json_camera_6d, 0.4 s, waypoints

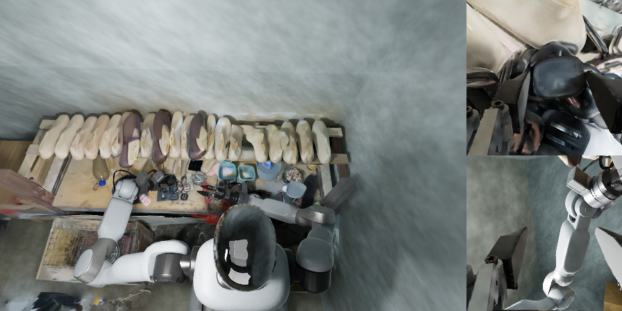R -158 162 1211, -92 -28 -29, -40 52 76, 61. L -353 144 1406, 50 -5 87, 68 64 -36, 52. Camera 1340, 0 -49 -87
{"right": {"position": [-0.158, 0.162, 1.211], "rotation": [0.065, -0.809, 0.585, -0.395, 0.517, 0.759], "gripper": 0.061}, "left": {"position": [-0.353, 0.144, 1.406], "rotation": [0.536, -0.769, -0.348, 0.683, 0.637, -0.357], "gripper": 0.052}}

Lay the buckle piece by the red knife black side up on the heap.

{"right": {"position": [-0.158, 0.162, 1.211], "rotation": [0.065, -0.809, 0.585, -0.395, 0.517, 0.759], "gripper": 0.062}, "left": {"position": [-0.371, 0.144, 1.367], "rotation": [0.535, -0.768, -0.351, 0.681, 0.638, -0.360], "gripper": 0.067}}
